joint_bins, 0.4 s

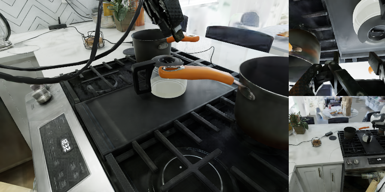R joints -20 4 -39 -111 5 143 -7, 375 -584 220, 24 -41 -88, 81 59 -5, 51. Camera -58 -641 333, 80 25 -54, 26 -96 -5

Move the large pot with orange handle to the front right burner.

105 157 133 162 160 120 90 152
